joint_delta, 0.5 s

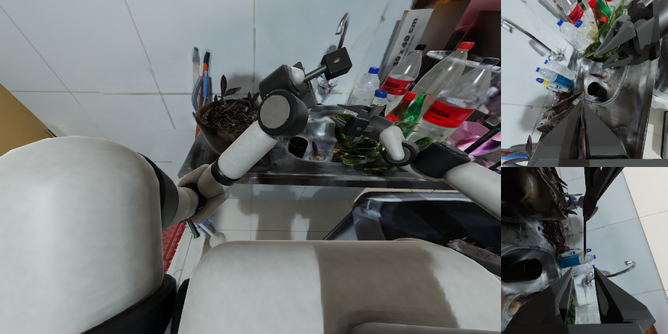R joints 46 87 69 -138 20 -10 -6, 501 -209 213, 82 57 0, 14 -21 97, 35. L joints -28 7 -47 -145 -80 73 -89, 483 -93 256, 64 -59 -49, -74 -30 -61, 3. Torso joints 671. Base. Camera 63 59 421, 70 0 -71, 0 -100 1

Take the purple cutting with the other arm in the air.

R490535478508499501529483 L500500500500500500500499 B500500500
